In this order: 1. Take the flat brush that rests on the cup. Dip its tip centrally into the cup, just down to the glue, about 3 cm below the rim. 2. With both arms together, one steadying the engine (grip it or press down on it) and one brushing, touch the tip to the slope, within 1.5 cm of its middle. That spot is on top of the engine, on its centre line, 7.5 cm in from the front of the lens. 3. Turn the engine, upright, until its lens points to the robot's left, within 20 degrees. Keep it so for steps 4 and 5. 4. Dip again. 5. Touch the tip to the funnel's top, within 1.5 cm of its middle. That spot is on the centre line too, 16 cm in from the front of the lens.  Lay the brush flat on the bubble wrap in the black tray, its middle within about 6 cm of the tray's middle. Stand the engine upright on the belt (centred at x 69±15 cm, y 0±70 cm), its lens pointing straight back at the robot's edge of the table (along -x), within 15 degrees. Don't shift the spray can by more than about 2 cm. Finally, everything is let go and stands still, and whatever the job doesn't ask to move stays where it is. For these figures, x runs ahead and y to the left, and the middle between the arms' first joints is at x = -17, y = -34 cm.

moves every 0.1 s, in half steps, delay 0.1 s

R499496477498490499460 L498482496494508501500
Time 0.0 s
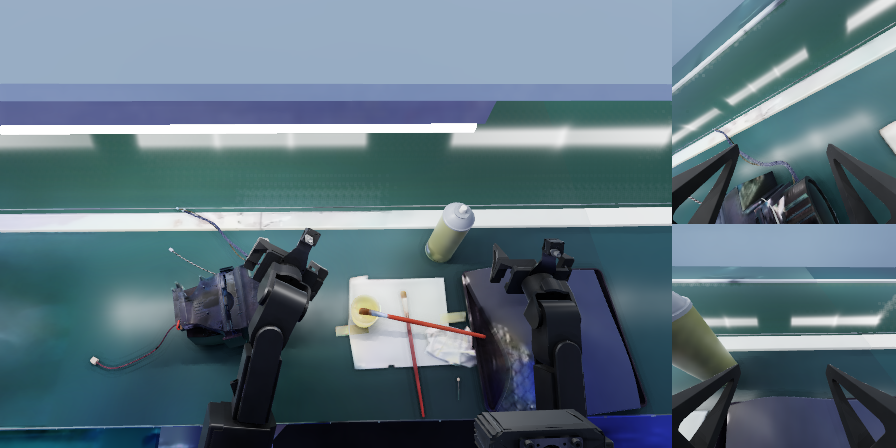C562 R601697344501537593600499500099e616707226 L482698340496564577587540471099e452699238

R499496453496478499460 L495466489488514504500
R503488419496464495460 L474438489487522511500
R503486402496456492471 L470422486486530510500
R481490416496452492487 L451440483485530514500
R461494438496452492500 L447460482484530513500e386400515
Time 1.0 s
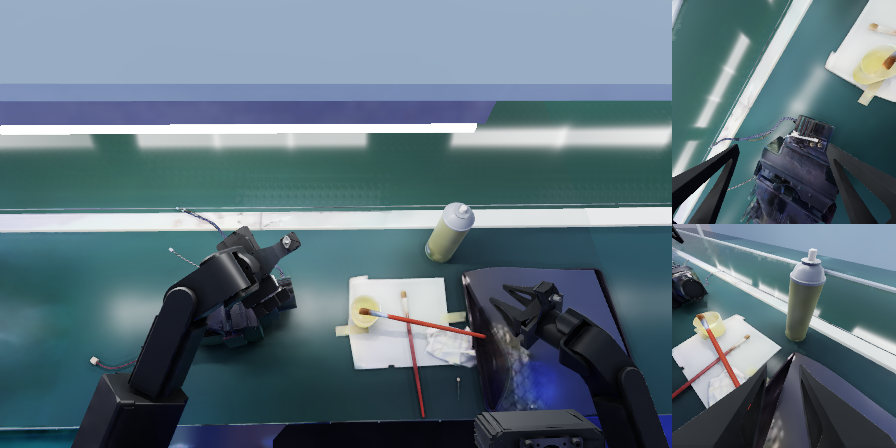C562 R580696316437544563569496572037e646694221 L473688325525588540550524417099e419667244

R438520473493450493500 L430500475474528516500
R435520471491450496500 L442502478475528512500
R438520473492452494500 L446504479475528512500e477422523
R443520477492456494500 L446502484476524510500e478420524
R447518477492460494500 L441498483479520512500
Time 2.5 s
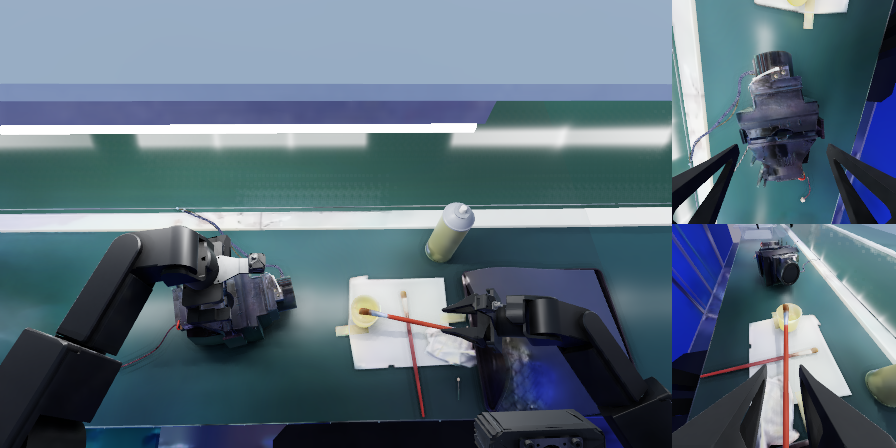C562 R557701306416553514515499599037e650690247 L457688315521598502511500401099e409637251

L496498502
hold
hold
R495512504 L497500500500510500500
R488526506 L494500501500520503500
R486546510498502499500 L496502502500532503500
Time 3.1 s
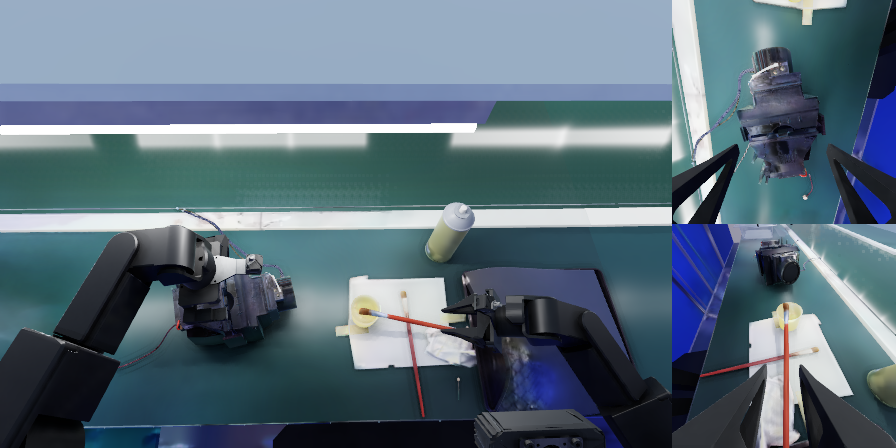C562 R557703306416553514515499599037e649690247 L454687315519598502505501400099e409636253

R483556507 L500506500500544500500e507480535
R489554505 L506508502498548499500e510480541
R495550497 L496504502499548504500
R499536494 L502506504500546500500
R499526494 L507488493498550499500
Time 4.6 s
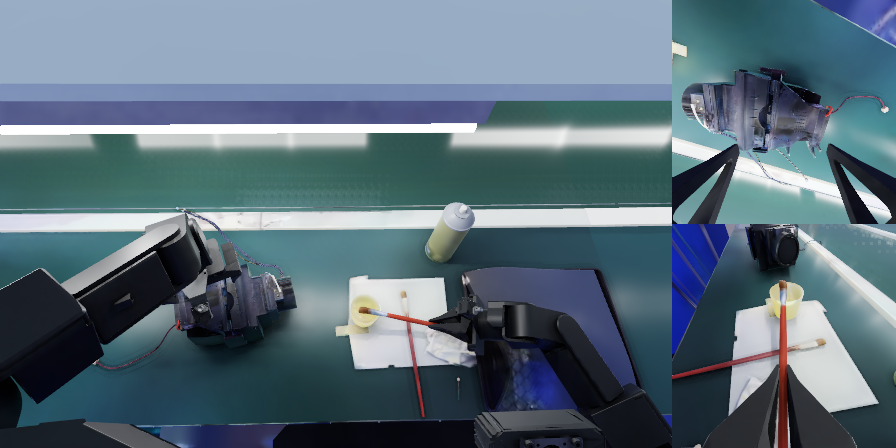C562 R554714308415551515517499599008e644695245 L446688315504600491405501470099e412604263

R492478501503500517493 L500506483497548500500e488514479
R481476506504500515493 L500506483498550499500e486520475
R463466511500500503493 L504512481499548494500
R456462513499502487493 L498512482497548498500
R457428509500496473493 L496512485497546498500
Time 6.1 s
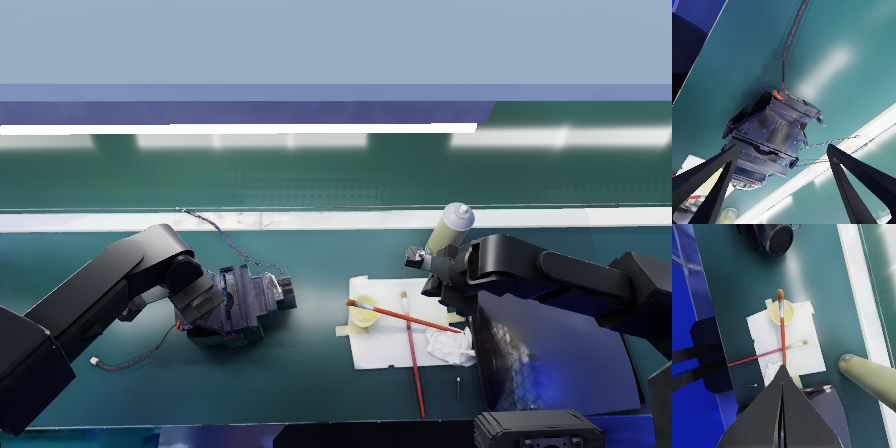C562 R551687309467594498527511596000e642651301 L441689312496600495434501575099e408607253

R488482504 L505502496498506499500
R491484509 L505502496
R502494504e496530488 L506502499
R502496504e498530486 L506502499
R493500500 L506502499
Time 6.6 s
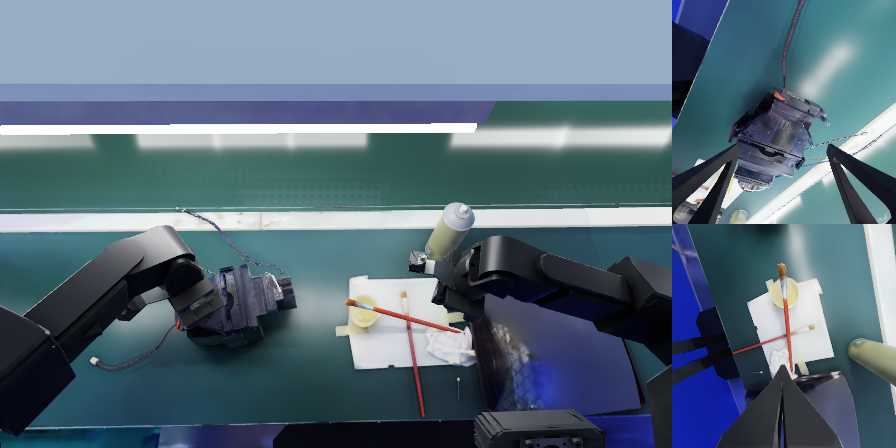C562 R549684309468595498526511596000e642654300 L441689312496600496436501577099e408607253

L504502498
R504498505 L504502498
R504498505 L504502498
L504502498
L504500498
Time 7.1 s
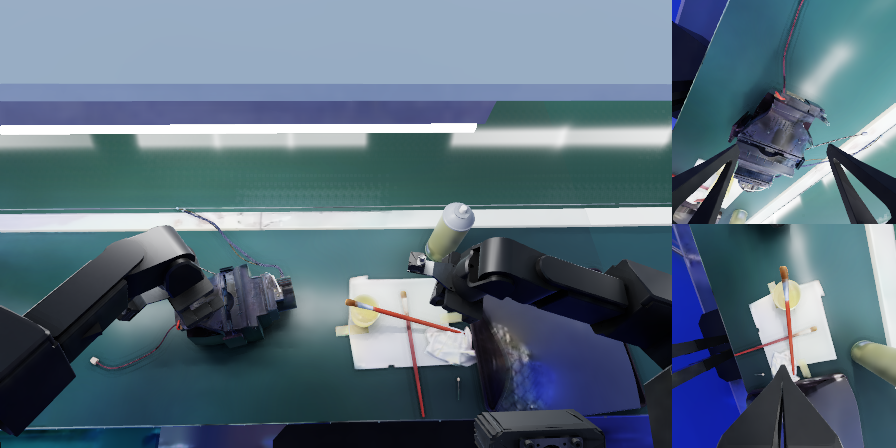C562 R549685309468595498526511596000e642656299 L441689312496600496436501577099e408607253

hold
hold
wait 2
R498510499503500510537 L500500500501504498500
R498518499506500519537 L497502500501510498500
R503532495508500530529e550500460 L494502501502516501500
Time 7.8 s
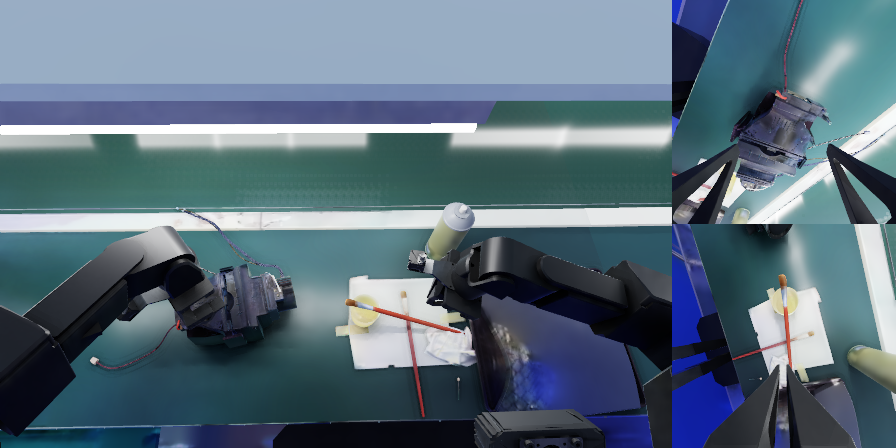C562 R547685309460592500523510597027e644657296 L442689311497600495439502579099e408607253

R510538500512500538510e565500446 L489502502502520501500
R520548497515498535500 L488502504502520501500
R507552490511498540500 L484504506503520502500
R508550499509500539500 L485504504503522500500
R513548506511502537500 L485502504503520500500
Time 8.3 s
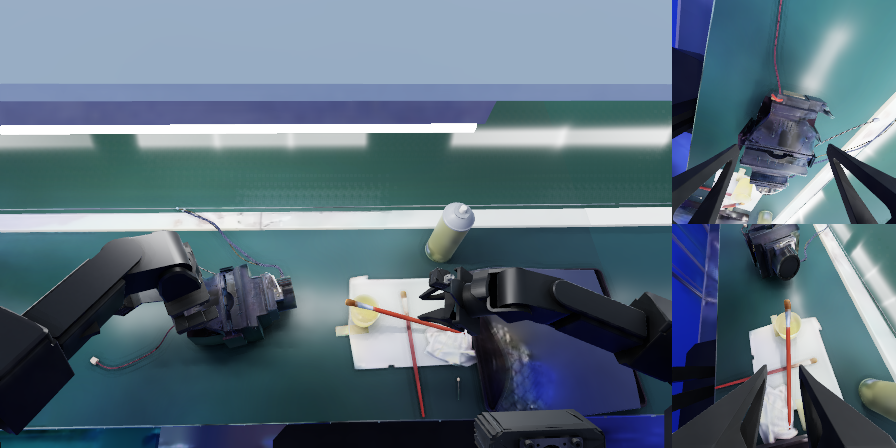C562 R545693309427567510517504599036e654662283 L441690310497600497457502590099e408607253

R514546508510504534500 L484502506502518501500
R515546503506504529500 L487500505502516501500
R514534505505502521500 L487500508502510501500e498508499
R513526506504502512500 L491498509502508501500
R511512508 L492504504
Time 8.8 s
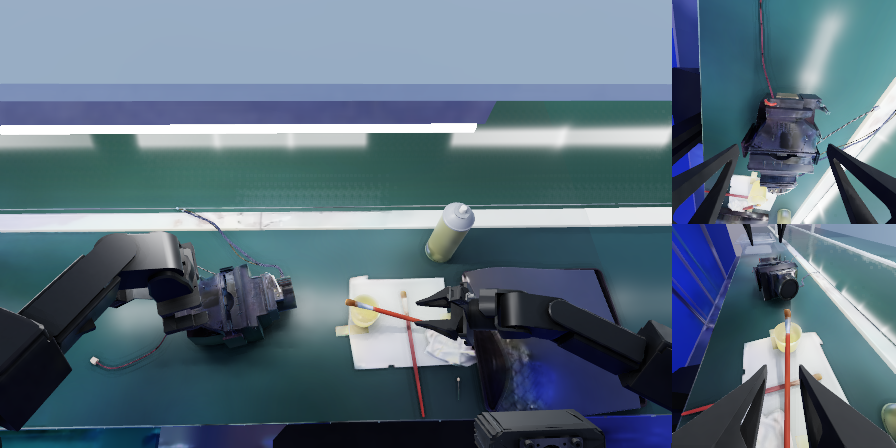C562 R545700310411544514516499599036e658668274 L440690311498600499469500595099e408607253

R512508504 L492504501
R509502501 L494504501
R509502501 L494504501
R509502501 L494504501
R509502501 L496502502
R506502502
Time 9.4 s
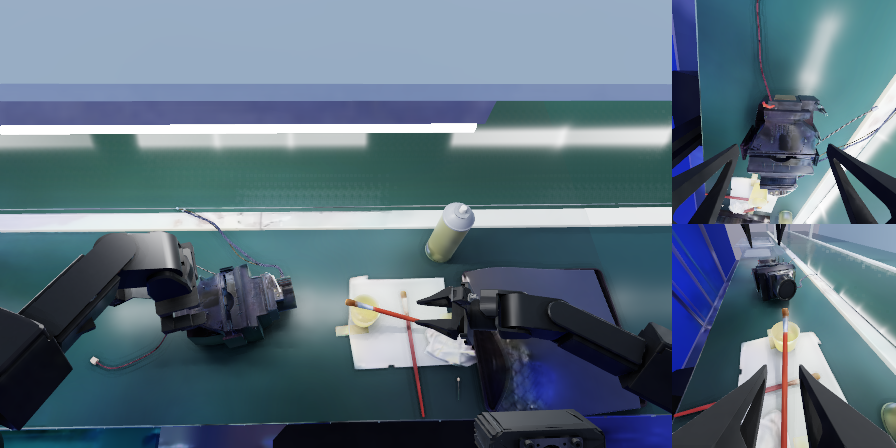C562 R546701310412544515517500599036e658668273 L439690311497600499470500595099e408607253

hold
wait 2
R499516502
R494532501
R490558500
R483570496
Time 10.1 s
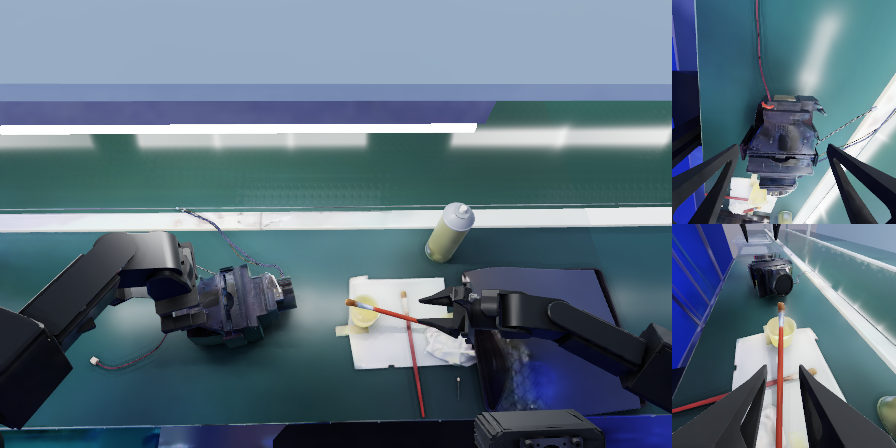C562 R547706312412544517518498598036e658669273 L439690311497600499470500595099e408607253

R483564493
R489552495
R492532497
R492524494
R491512491
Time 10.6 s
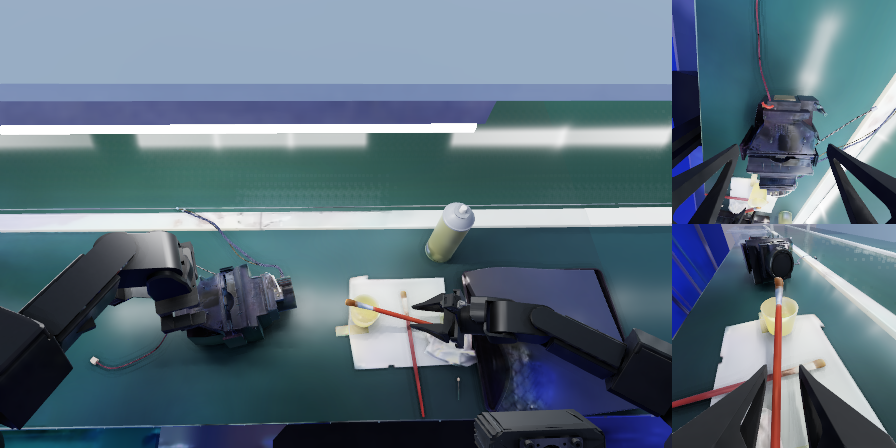C562 R546717312412545517518499598036e655673273 L439690311497600499470500595099e408607253

R490508490
R489502492500500500463
R489502492500500500463
R486500488499496502477
R487498491499496502492
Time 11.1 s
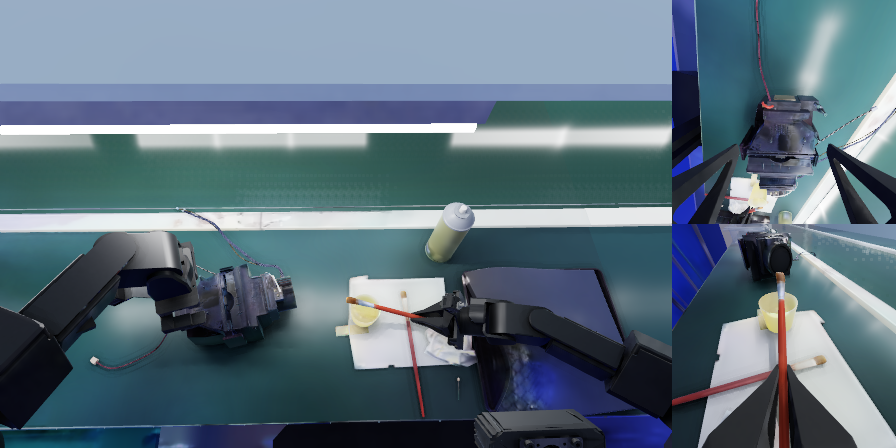C562 R546718312413545517519499598008e655673272 L439690311497600499470500595099e408607253

R489498495500498503493
R494496498502500501493
hold
hold
hold
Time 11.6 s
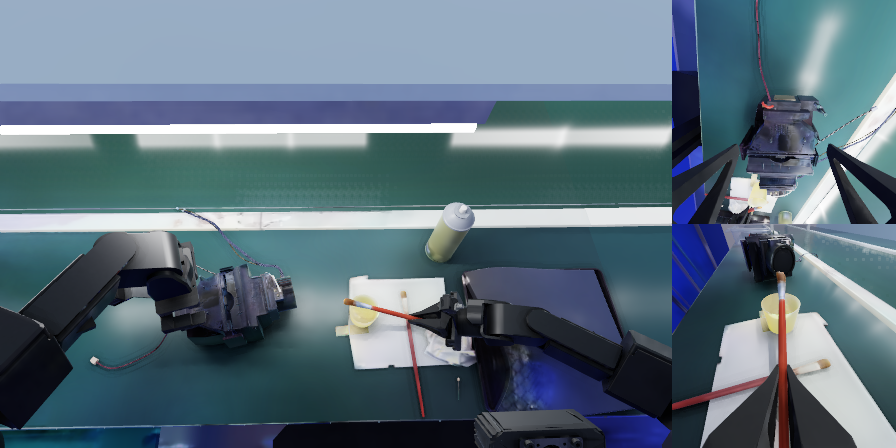C562 R545718311412545517518499598008e654673273 L439690311497600499470500595099e408607253

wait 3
R500484497
R500470497
R508444499495500487493
R516428502492500473493
R517402510498498464493
R514396508494500457493e496462544
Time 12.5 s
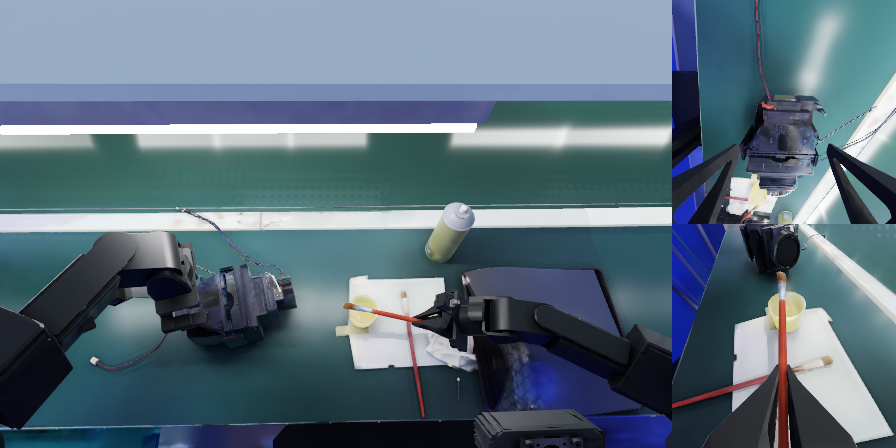C562 R547710309425565512519504598008e654669277 L439690311497600499470500595099e408607253

R504400501493498458493e478470555
R491404499493498461493
R487416501491496457493
R486428500490496456493
R483442503488498455493
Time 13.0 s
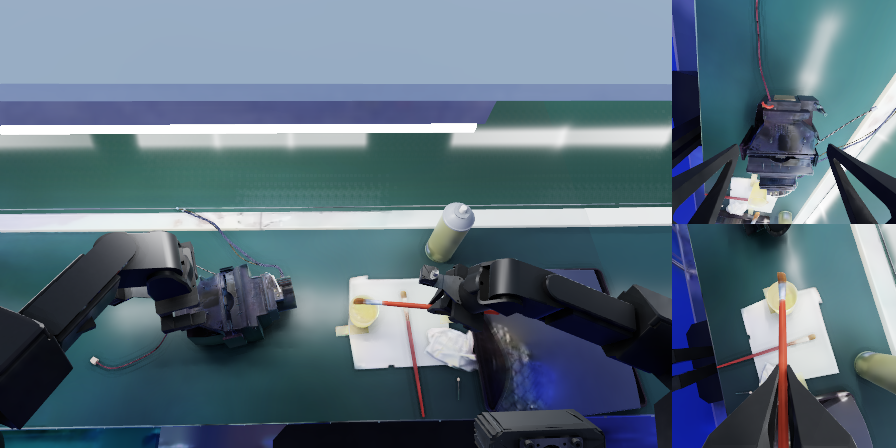C562 R550692310463593503524506597008e644656294 L439690311497600499470500595099e408607253

R478446504487498456493e424360615
R475454512487504452493e408306619
R483460527493508444493
R472476522489508453493
R473488518488508458493e383372537
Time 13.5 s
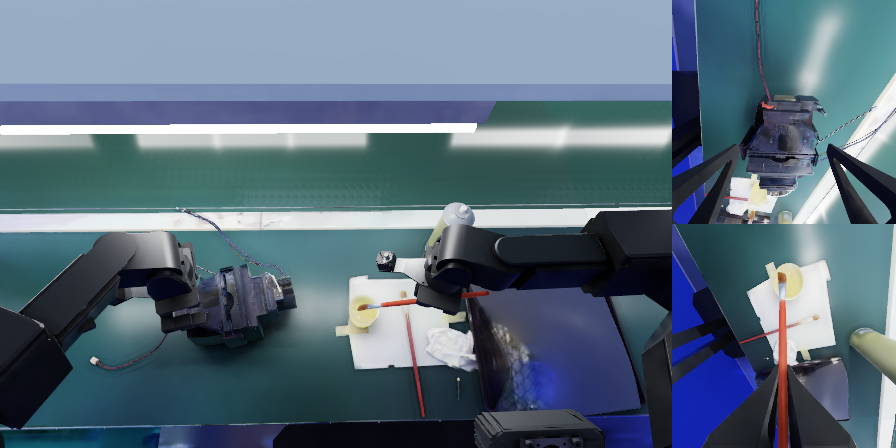C562 R543681307502599489528510595008e623626316 L439690311497600499470500595099e408607253

R483490524493510468493e411402518
R484486533502508480493
R492494519499508492493
R500502510498506496493e490484500
R500498507e496484499
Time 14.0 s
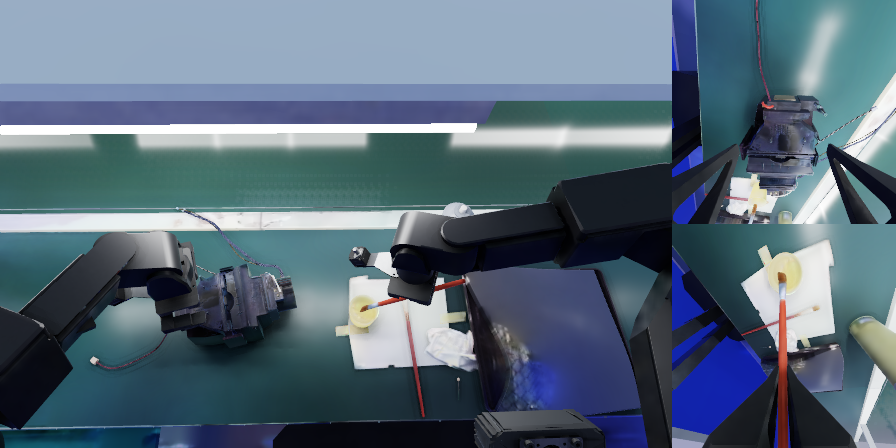C562 R541681309518597483534510594008e607611320 L439690311497600499470500595099e408607253

R500494510
R499492512
R499494509
R499494509
R499496504
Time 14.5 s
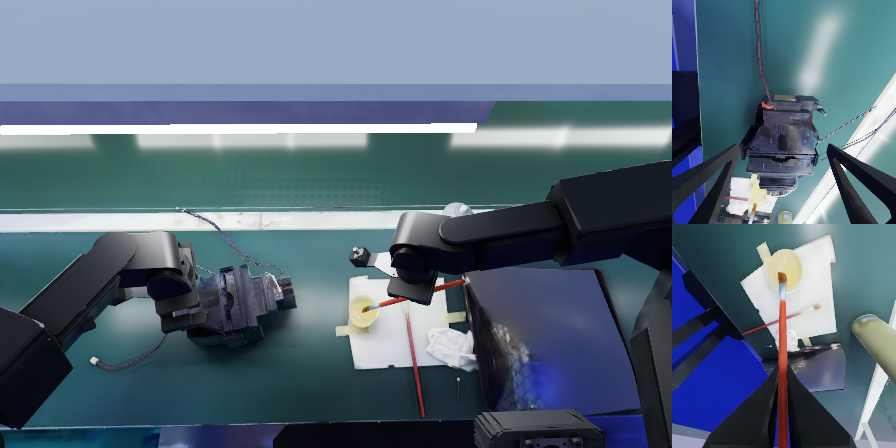C562 R541680310519597484534509593008e607610320 L439690311497600499470500595099e408607253

hold
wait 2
R500504500
R500510497
R499514494e484476498
R499518494e477468498
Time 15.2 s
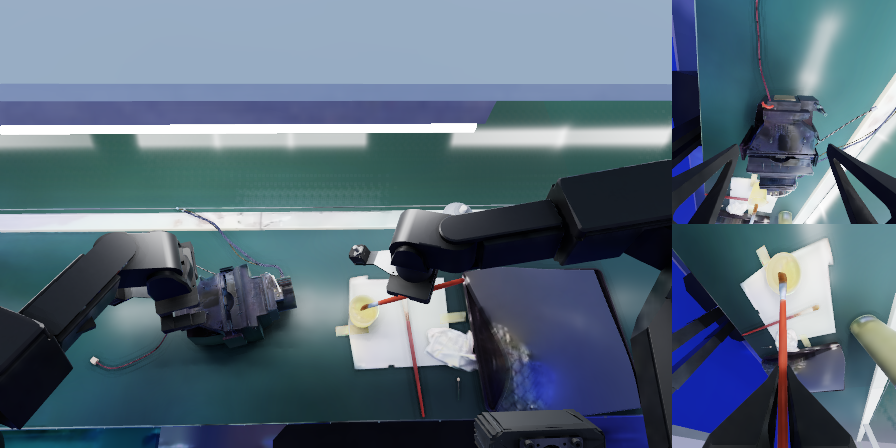C562 R540682309516597482536511593008e606608320 L439690311497600499470500595099e408607253

R503512500503498495493
R500512497
R501520496e477478498
R500518497e473466496
R505510503503496495493
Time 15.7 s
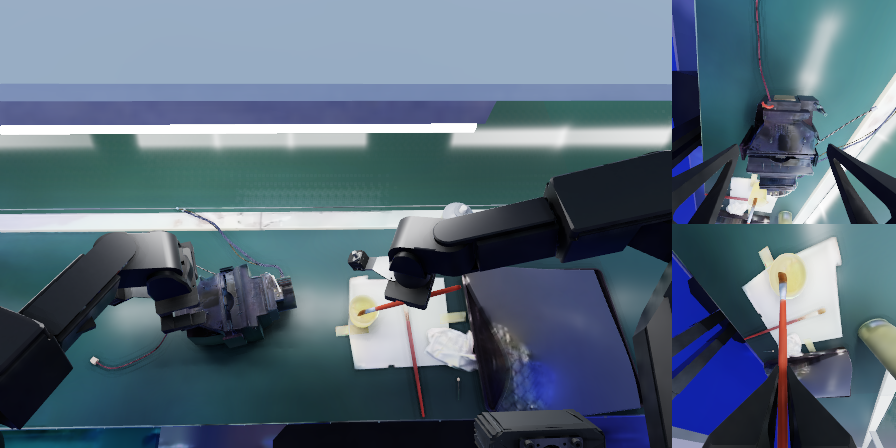C562 R540685309518597483535510593008e602603320 L439690311497600499470500595099e408607253

R500510503
R501518498e481488499
R500518497e478486499
R503516500
R499512502
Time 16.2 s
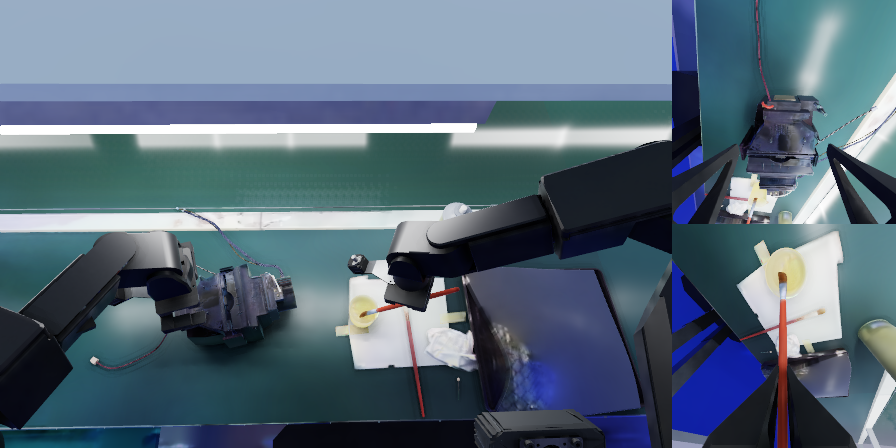C562 R540687309518597484535509593008e598600319 L439690311497600499470500595099e408607253

R501516498
R500518497
R500518497
R501522496
R500500500500500500493
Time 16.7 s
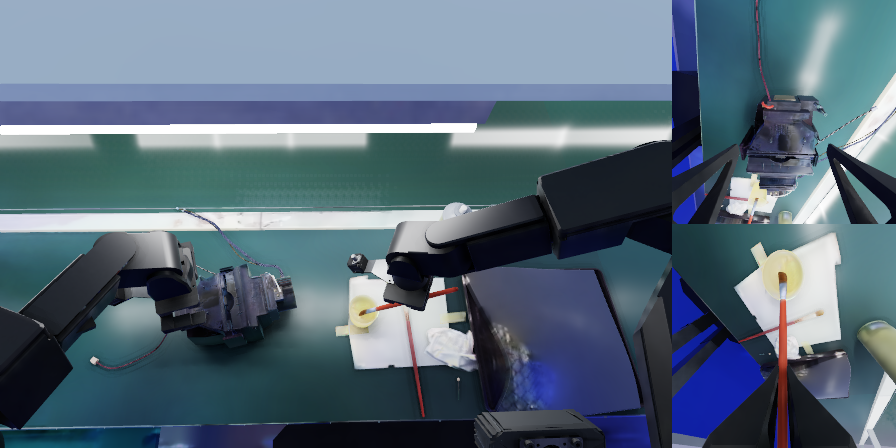C562 R540688310518597484535509593008e598600319 L439690311497600499470500595099e408607253

hold
hold
hold
R500488500 L500508500500500500460
R500470500 L502514501500500500460
R496444499 L504524501500500500460
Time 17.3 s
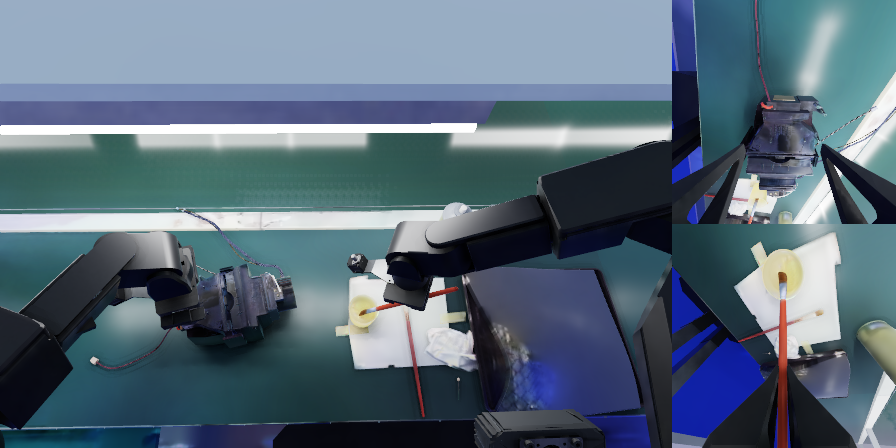C562 R540687310518597483535509593008e598598319 L439691311497600499470500595065e408608254

R494424501 L505530503500500500463
R469422502501500508493e495438482 L506532499498500499479
R446432501498500513493e479450485 L504532501497500500493
R421442508500500514493 L503528500
R401452508497502518493 L503524500
